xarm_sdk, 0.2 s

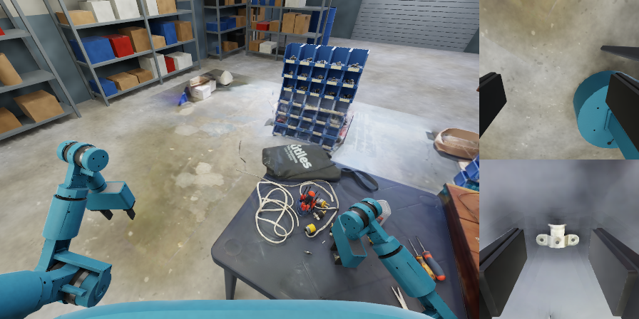R 407 -360 20, 1 1 -100, -100 3 -1, 44. L 476 416 179, 5 -2 -100, 0 -100 2, 72. Base. Camera 59 2 800, 75 0 -66, 0 -100 0
right.set_servo_cartesian([406.9, -360.1, 19.5, -179.6, 0.3, -92.0])
right.set_gripper_position(519)
left.set_servo_cartesian([476.4, 416.4, 179.0, 179.1, -2.7, 0.2])
left.set_gripper_position(850)
base.move(0.0, 0.0, 0.0)

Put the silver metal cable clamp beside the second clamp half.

right.set_servo_cartesian([406.8, -360.0, 18.2, -179.6, 0.2, -92.0])
right.set_gripper_position(518)
left.set_servo_cartesian([476.4, 416.3, 178.9, 179.0, -2.6, 0.2])
